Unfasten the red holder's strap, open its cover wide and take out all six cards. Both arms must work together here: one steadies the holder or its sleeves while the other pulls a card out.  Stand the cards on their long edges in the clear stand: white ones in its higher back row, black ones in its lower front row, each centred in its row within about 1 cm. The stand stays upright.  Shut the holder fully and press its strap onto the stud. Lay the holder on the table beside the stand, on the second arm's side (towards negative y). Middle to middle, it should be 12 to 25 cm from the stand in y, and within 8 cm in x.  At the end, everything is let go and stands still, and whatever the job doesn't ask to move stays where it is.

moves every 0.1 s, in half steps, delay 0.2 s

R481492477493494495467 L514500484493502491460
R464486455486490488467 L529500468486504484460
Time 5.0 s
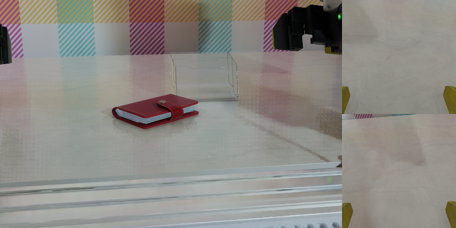C517 R556531453472545585596509527093 L418533429491547588599495513093

R450476438482486485483 L539500455483506477460
R449472432478486481500 L550496448482508471460
R457484429473488476500 L556504443476508468460
R461488432471488476500 L557512439472508468475
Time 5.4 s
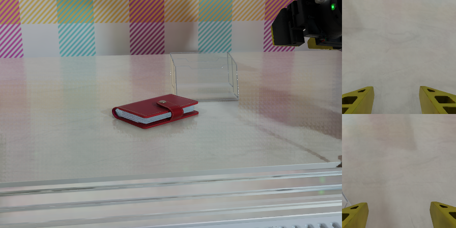C517 R547528445467551579594508534061 L420531425494552585599490513025

R461486430473490474500 L557514437470508466493
R464484428471490474500 L558514435470508466500
R465482431473490474500 L557512437472508466500
R467478431473492476500 L559508438472510466500
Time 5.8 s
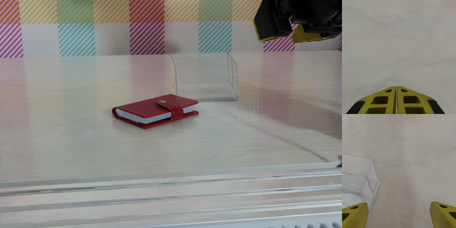C517 R538526434465564569590502544061 L427532417504561579597478512000

R468476429473494476500 L559506438472508466500
R470476429475496478500 L559506438472508466500
R460488442477496479484 L561502436473508464500
R452504457475498478484 L564500432471510464500
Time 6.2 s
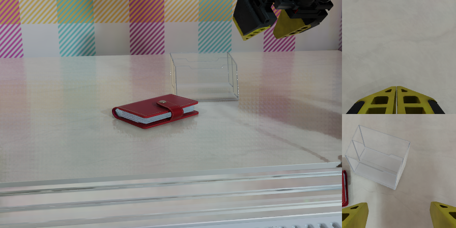C517 R529523423466575557585498553061 L434532410516569571593466512000

R457516472479500479491 L557498441474508466500
R453520475479498479500 L559496438474508466500
R447516474481498479500 L561494436473508464500
R446508480482498483500 L557492441476508466500
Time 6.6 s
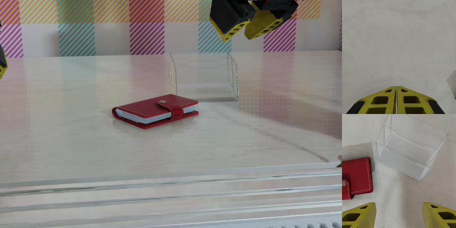C517 R520526416471584545581497558045 L440533402527573562588455514000

R442510480482496483500 L559494438472508466500
R443512476480496481500 L560496432471508464500
R447512476482494481500 L557496437472508468500
R445514472480494481500 L556496435472508466500
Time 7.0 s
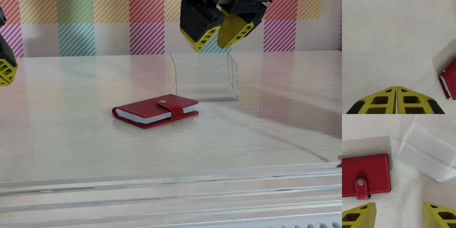C517 R508528413475590536577496563045 L447532395540575554582445516000

R454514471480494481500 L554498435472508468500
R456514472480494483500 L551500436474508470500
R467512473482496485500 L542498443477506475500
R489508476485498490500 L537498449479506477500
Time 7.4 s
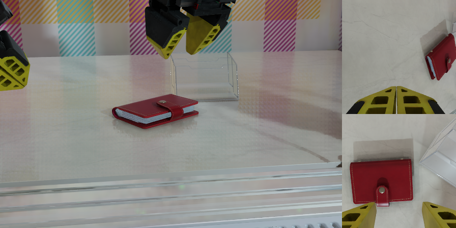C517 R498531410480594529574495567045 L453532389551573545575437519000

R501504480489500492500 L533498452481504477500
R504502482491502495500 L532498456481506479500
R502500484493502495500 L530498458482506481500
R500500486493502495500 L528498461484506484500
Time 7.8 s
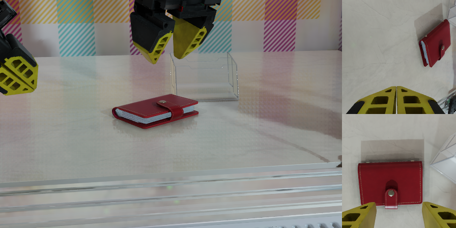C517 R497532409483595526573494568045 L457532384557572540570432523000

R500500486493500495500 L525498463484504484500
R499500490494500497500 L523498463486504484500
R503502492 L523498465486504486500
R503502496 L521496469488506488500
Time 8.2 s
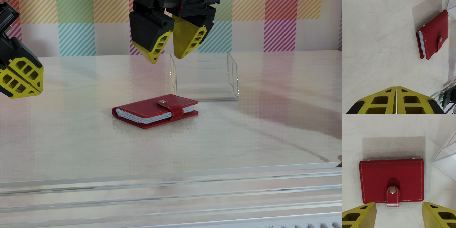C517 R496532408484596525573495568045 L459532382560571537567430524000

L516496474490504488500
L511496477491504491500
L511498479491504493500
L509498481493504493500
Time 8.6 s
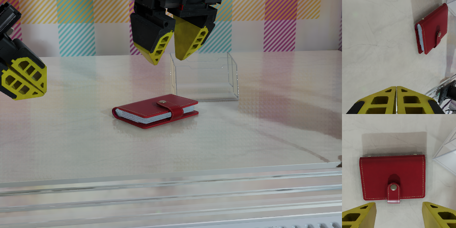C517 R497532407485596523573495568045 L461532380563570535565428526000

L509498481493504493500
L508498483493502495500
L506498487494502497500
L503500492
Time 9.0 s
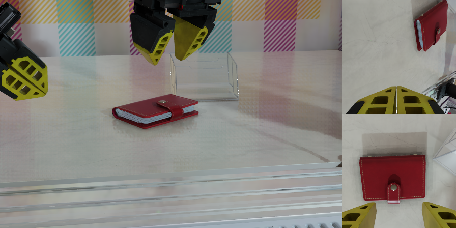C517 R497532407485596523573495568045 L461531379565569533564428526000

hold
hold
hold
hold
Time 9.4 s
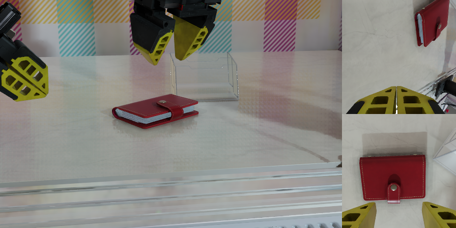C517 R497532407485596523573495568045 L462531378566569531563428528000

R499520492498498498500
R500536486
R501548482497496495500
R504552482497496495500
R508542487
R507538493
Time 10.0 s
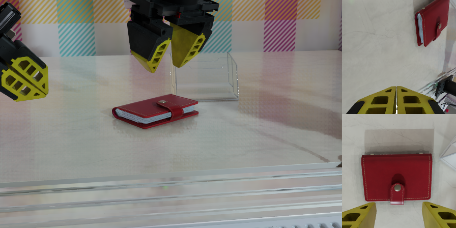C517 R496536405486597521571495570045 L462531378566569531563428528000

R505534497
R505534497
R507536495
R507534495
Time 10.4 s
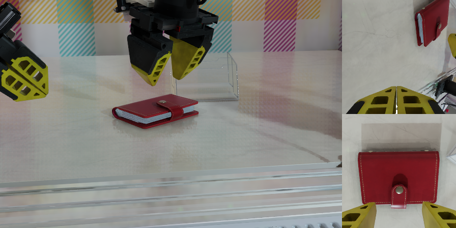C517 R496539405487597521571495570045 L462531378566569531563428528000

R507534495
R506532497
R507526495
R507520495
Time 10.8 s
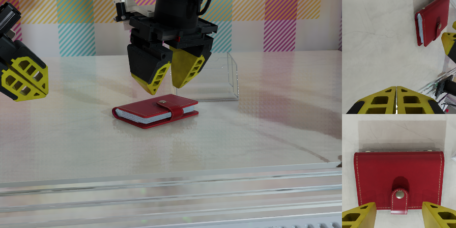C517 R496542405486597521571495570045 L462531378566569531563428528000

R509518495
R509518495
R511518493
R509514495
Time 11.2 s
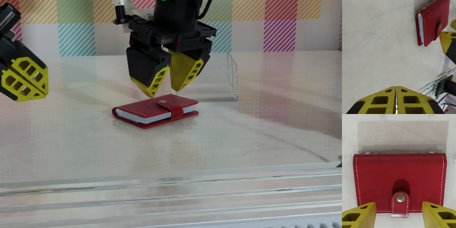C517 R496543405486597521571495570045 L462532378565569531563428528000

R504508499
hold
hold
hold
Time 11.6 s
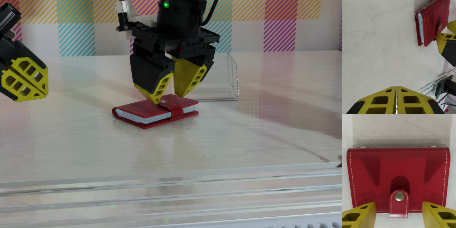C517 R497545404487597521571495570045 L462532378565569531563428528000

hold
R504504499
R504506499
R504508499
R502508498
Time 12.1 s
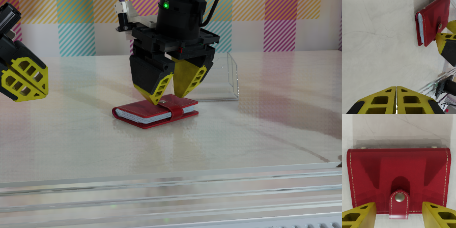C517 R497545404487597521571495570045 L462532378565569531563428528000

R502510500
R500510500
R500506500
hold
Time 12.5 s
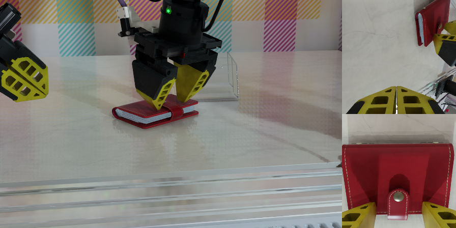C517 R498547404487597521571494570045 L462532378565569531563428528000

hold
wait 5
R498502500500502502460
R500502500500502502460
R502502500498500500478
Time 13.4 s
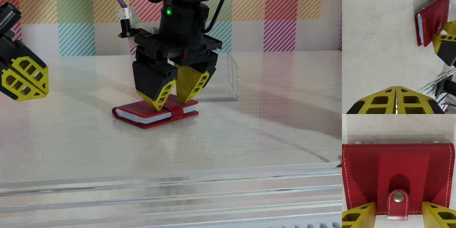C517 R498547404487597521571495570034 L462531378566569531563428528000

R504502501498500498482
R504502501500500498482
R504502501500498498482
hold
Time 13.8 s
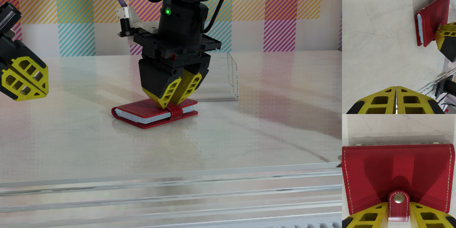C517 R497547404486597521572495569020 L462531378565569531563428528000

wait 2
R504502501
R504492499 L505502505
R504484501 L511504508
R504484501 L516504512
R504484499 L520502517
R502484500 L520500519
R502484500 L519500521
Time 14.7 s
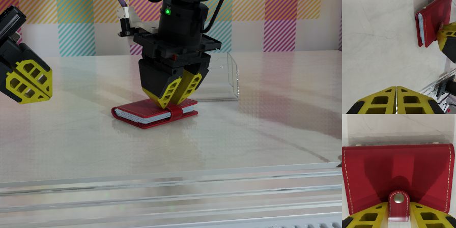C517 R497547404486597521572495569020 L463533379565570530564428527000

R493484477500504498490 L519500521
R486484458500508498490 L518500519
R480484453500510500490 L514498516
R484484455500512500490 L512496514
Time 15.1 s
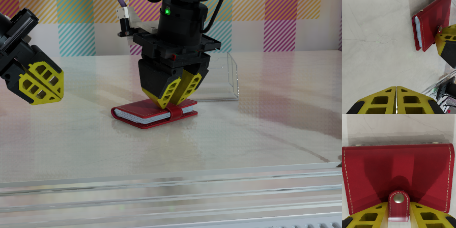C517 R496547401486597521572495569019 L466534381565570529565429527000

R489484466500514500490 L510498512
R490482472500514500490 L511498510
R489482476500512500490 L509500509
R491482481502510500490 L509498507
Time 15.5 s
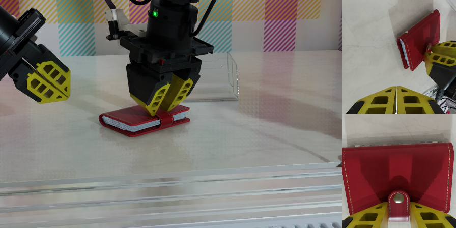C517 R494547394487597521575496566019 L467534382565570530564428527000

R490482482502508500490 L507500507
R491484489502508500490 L507498505
R495488495 L511500508
R496492501 L515502510
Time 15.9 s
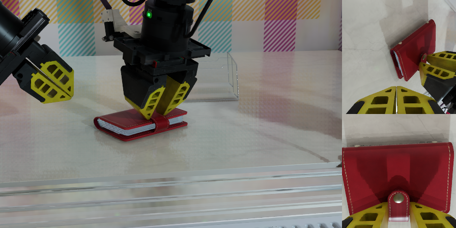C517 R493547391488597521577496564019 L468534383565569531564428527000

R497494504 L515502510
R497494504 L509500509
R498494502 L505496507
R498494502 L503496505
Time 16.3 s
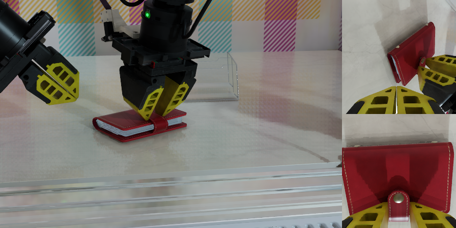C517 R493547390488597521578497563019 L469534384565570530564428527000

R500494502 L504498503
R498494502
R497494504
R497494504
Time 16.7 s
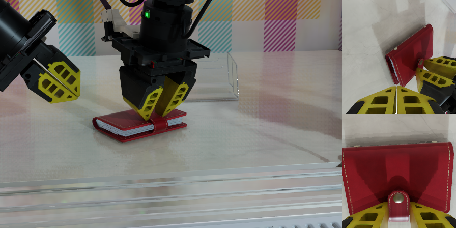C517 R493547390488597521578497562019 L470534385565569531564428527000

R497494506
R497496506
R497496506
R499498504
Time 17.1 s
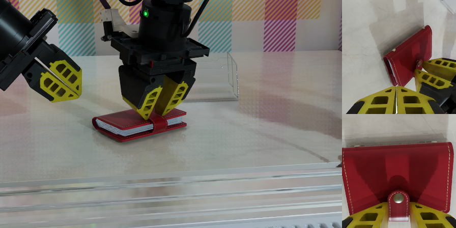C517 R493546390488597520578496562019 L470534385565569531563428527000

hold
hold
hold
hold
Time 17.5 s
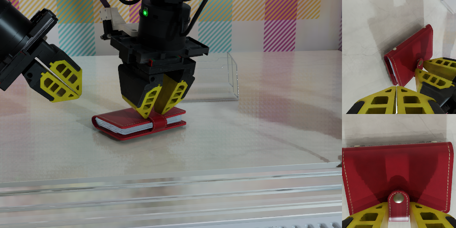C517 R493546391488597521578496562019 L470534385565569531563428527000

hold
L509508505
L519514511500498500500
L522516513
L516508514
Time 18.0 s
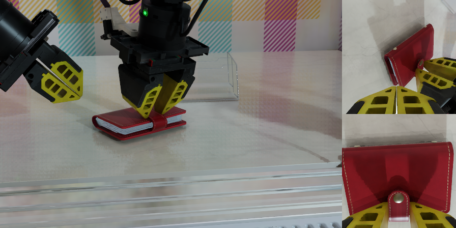C517 R493546391488597522578496562019 L471535385565570530564428528000

L512504518504496499500
L510504516504496499500
L512506514
L514506514
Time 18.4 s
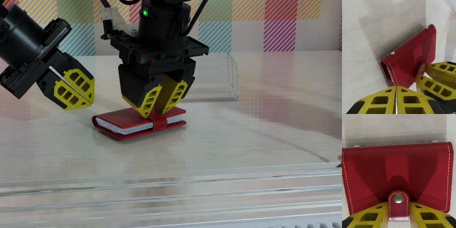C517 R493546391488597522578496562019 L473537386565570530564428528000

L514506514
L512504514502496498500
L508498513
L504496513
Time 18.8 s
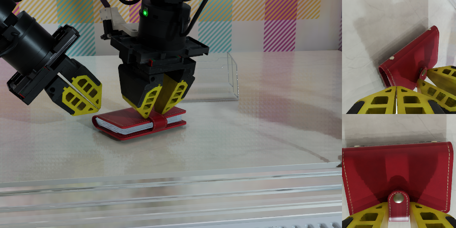C517 R493546391488597522578496562019 L476539387565570530564429528000

L503494510
L501496506
L501496506
L501496506
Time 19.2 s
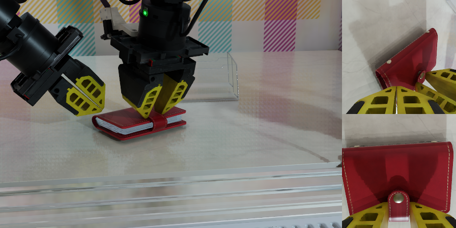C517 R493546391488597522578496562019 L476539388565569531563428528000

L501496504
hold
hold
hold
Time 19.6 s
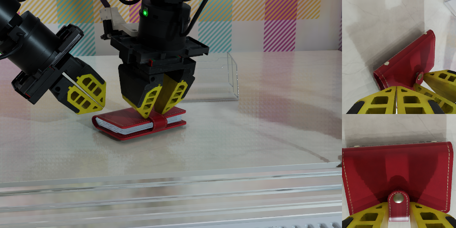C517 R493546391488597522578496562019 L476539388565569532563428528000

hold
L502506500
L504510501
L504516501
L504518501
L504520501
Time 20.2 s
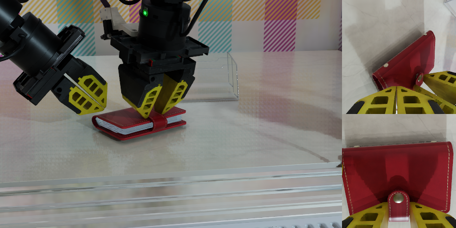C517 R493546391488597522578496562019 L477539389565569532563428528000

L504522499
L501518496
L497514494
L495512491
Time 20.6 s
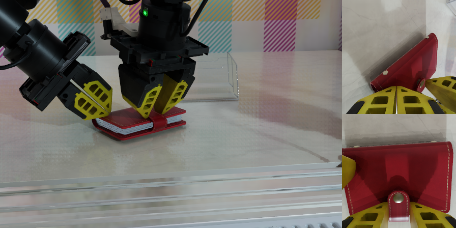C517 R493546391489597522578496562019 L478541390565569533563427528000

L493514489
L492514487
L492514485
L494512487
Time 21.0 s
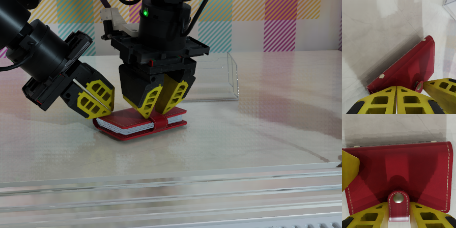C517 R493546391489597522578495562019 L478541391566568534562426527000

L495510489
L495508491
R500498500513500510490 L495508491
R500496500526500520490 L495508491
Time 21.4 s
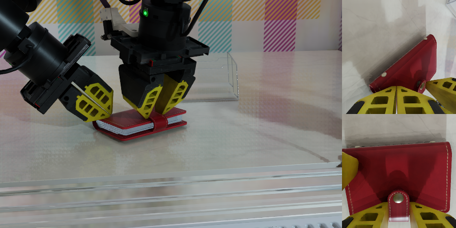C517 R493546391489597522578495562019 L478541390566568534562426527000

R500490500536500529490 L495508491
R498486502542500534490 L497506494
R498484500541500536490 L497506494
R498484498541500536490 L497506494
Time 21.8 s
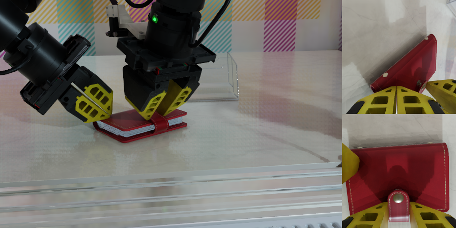C517 R493546391478591535579495562019 L478542390566568534562426527000

R501484496542500534490 L497506494
R503484494542502534490 L497506494
R503486496531502527490 L495506495
R500488498518502517490 L495506493
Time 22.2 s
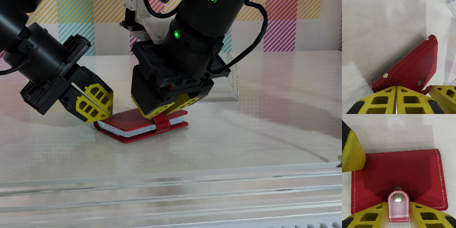C517 R493544390465579551579495561019 L478542390566568533562426527000

R500492500509500509490 L495506495
R500492500505500507490 L495506495
R500492500503500506490 L495506495
R500492502 L495506495
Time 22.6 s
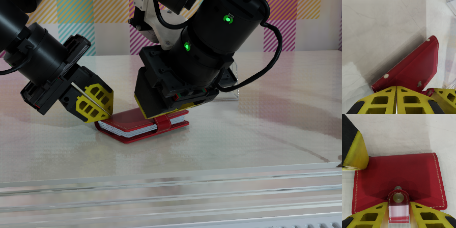C517 R494543390460571558579495561019 L478542390566567533562426527000

R500494502 L495506495
R500494502 L497506495
R500494502 L497504495
R500494502 L496504497
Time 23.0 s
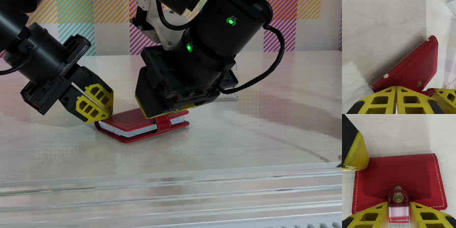C517 R494543390459570558579496561019 L478542390566567533562426527000

R500496502 L496504497
R500496502 L496504497
L497504495
L499504496
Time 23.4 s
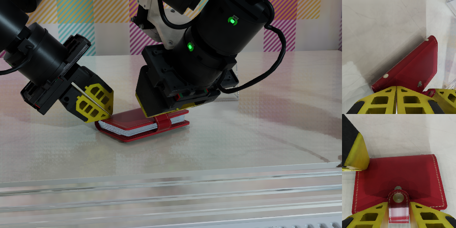C517 R494543390459570558579496561019 L478542390566567533562426527000

R500498500500500500522 L497504495
R500498500500500500522 L497504495
R498498500500500500518 L497504495
L498504498
R500508500 L498504498
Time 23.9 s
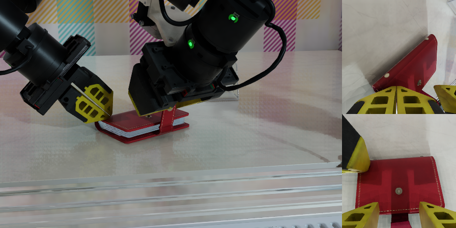C517 R493542390458569559579496561039 L478542390566568533562426527000

R500508500 L498504498
R500498500 L498490498
R500490500 L498476498
R521482497493498493500 L493462493498500502530
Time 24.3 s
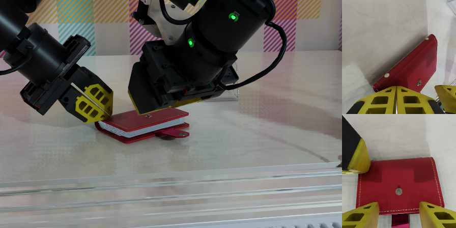C517 R493542390458569559579496561039 L478542390566568533562426527000

R537472493488494488500 L491450495500500500530
R550464491482492487500 L493454493506508513520
R559472486476488483500 L496466487508516527500
R557476512473494478461 L504458501518522533500
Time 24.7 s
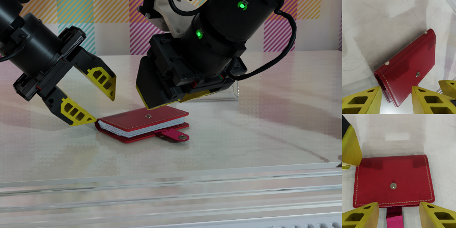C517 R497539389459571558578495562039 L476539386564571530564429530029

R550476533469496473461 L511452506524526534500
R535474539471498478484 L507456511522522527500
R529468538471496480500 L505460511522522527500
R531466537469494479500 L506460513522522527500
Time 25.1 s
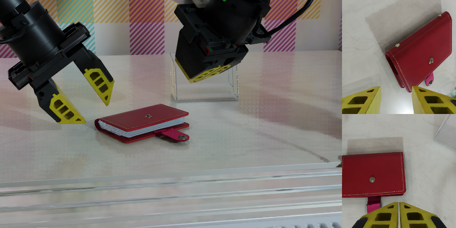C517 R505532396467579551580494560000 L476538382551582523580444522030

R528468532472494484500 L512458516523520523500
R528470534470496482500 L514458516523522523500
R530478532467494479500 L512462514522522527500
R528482532467496479500 L514466516521520525500
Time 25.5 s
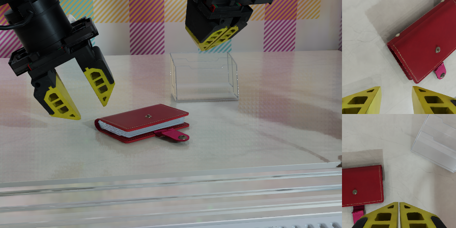C517 R509524405473585545581494559000 L475536380540589522589457512030

R527492540466498481500 L514470516520520527500
R524502544462498481500 L512474516518520531500
R519510539464500483500 L514474516519518525500
R518508545464500485500 L516474518518518527500
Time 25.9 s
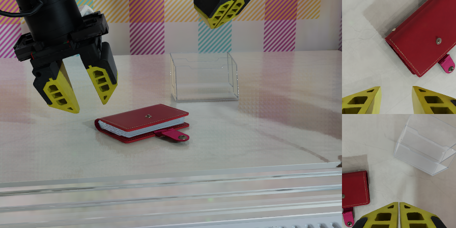C517 R513520415483591537582493557000 L476535378528593522596472500030

R520504545464502485500 L516474516518520529500
R517502541465502489500 L518476517517518525500
R518504545465504487500 L520476517518520527500
R520506543461504487500 L518478517518520529500
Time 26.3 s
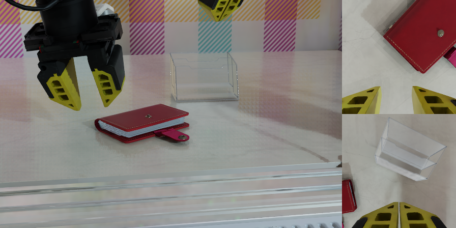C517 R515519428491595529584492554000 L477534377516596524598487489030

R519508537463504489500 L522478519517518525500
R516512512469502492500 L524480519518520529500
R515516482473498494500 L522482519517522535500
R506514473478498499500 L528484516519526539500
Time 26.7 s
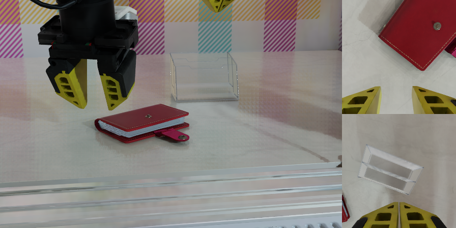C517 R518518438498598521585491552000 L478534376503596527598503480030

R501514478480498501500 L528486516519528541500
R499514482484500502500 L526486518520528543500
R496514483484500502500 L526488520520528545500
R498512488486500502500 L526488520520528547500
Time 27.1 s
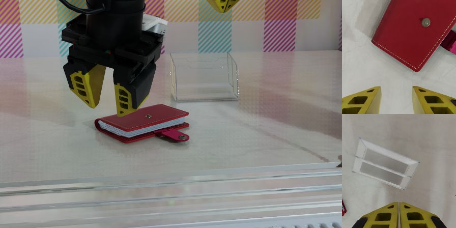C517 R519518437499598518584491553000 L482535376489594532592522468030

R499508492490500503500 L526490520520528547500
R501504496 L526490520520528547500
L524490519518528545500
L516486518515520534500
